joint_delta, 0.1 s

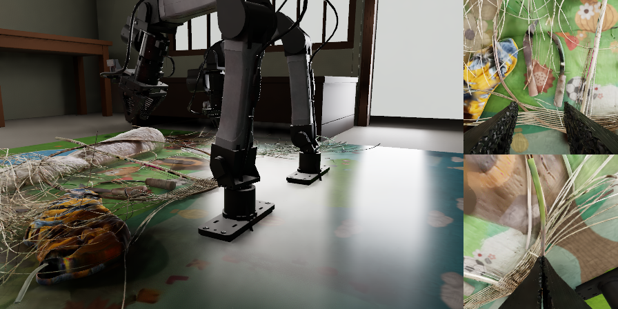R joints 8 96 75 -72 0 48, 281 -172 107, -6 -1 -100, -65 -76 4, 3. L joints -12 82 78 -65 -6 -16, 312 164 196, 36 3 -93, 8 -100 0, 52. Camera -342 826 277, 50 -85 -19, -86 -51 0

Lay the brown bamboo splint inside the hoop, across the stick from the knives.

R540543557512499542497 L500500500500500500501
